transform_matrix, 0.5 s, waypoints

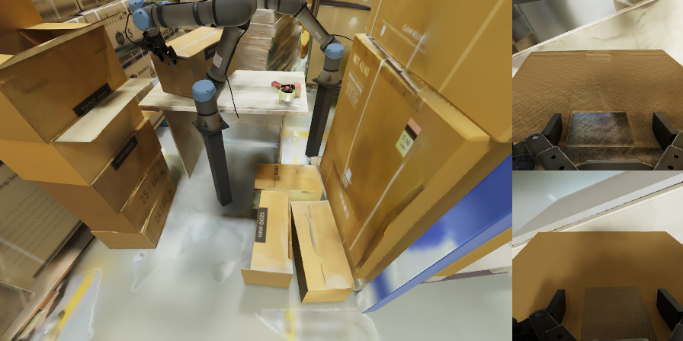R 635 49 252, -16 26 -95, -86 -51 0, 88. L 346 529 255, 16 -26 -95, 86 51 0, 88. Camera -1054 850 745, 58 -37 -72, -56 -83 -2
right matrix: 0.488 -0.858 -0.158 0.635 -0.819 -0.513 0.256 0.049 -0.300 0.005 -0.954 0.252; gripper: 0.088
left matrix: -0.486 0.859 0.161 0.346 0.818 0.512 -0.262 0.529 -0.307 0.005 -0.952 0.255; gripper: 0.088

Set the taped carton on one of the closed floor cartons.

right matrix: 0.490 -0.857 -0.158 0.625 -0.816 -0.515 0.263 0.019 -0.306 0.000 -0.952 0.264
left matrix: -0.484 0.860 0.163 0.338 0.818 0.511 -0.266 0.495 -0.312 0.005 -0.950 0.264
